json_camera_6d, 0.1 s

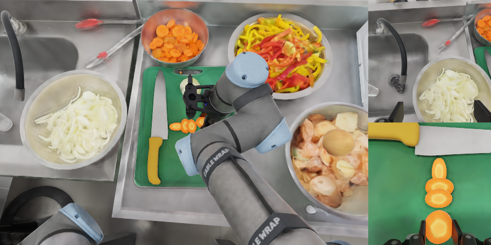R 60 -3 786, -21 32 92, -3 -95 33, 35. L -409 -85 461, 8 -15 99, 99 9 -7, 88. Camera 808, -4 -34 -94
{"right": {"position": [0.060, -0.003, 0.786], "rotation": [-0.977, -0.044, -0.207, -0.026, -0.945, 0.325], "gripper": 0.035}, "left": {"position": [-0.409, -0.085, 0.461], "rotation": [0.076, -0.985, -0.157, 0.994, 0.088, -0.068], "gripper": 0.088}}

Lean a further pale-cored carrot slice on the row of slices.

{"right": {"position": [0.059, -0.005, 0.788], "rotation": [-0.973, -0.021, -0.228, -0.055, -0.945, 0.322], "gripper": 0.024}, "left": {"position": [-0.409, -0.085, 0.461], "rotation": [0.076, -0.985, -0.157, 0.994, 0.088, -0.068], "gripper": 0.088}}
